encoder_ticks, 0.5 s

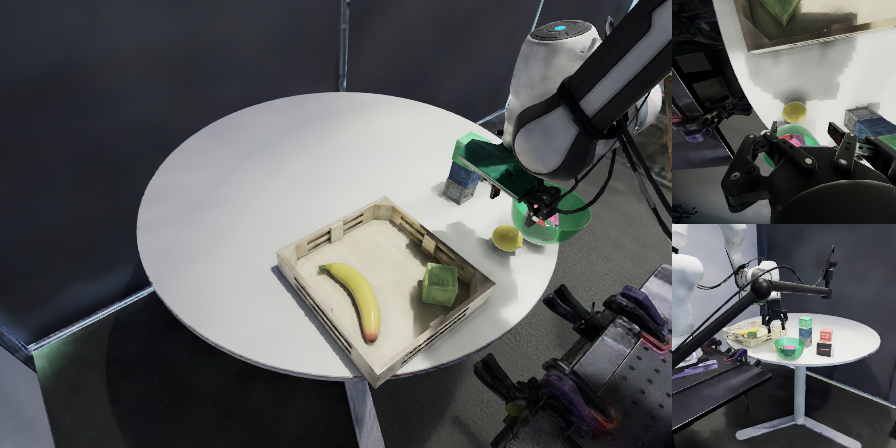R joints 27 17 -35 -146 -1 159 95, 438 -114 108, -4 -18 -98, 99 -17 -1, 88. Camera 222 490 608, 56 -44 -71, -61 -79 1
2354,2246,1647,390,2037,3855,3126,88

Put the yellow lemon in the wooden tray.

2357,2321,1660,397,2061,3906,3163,88
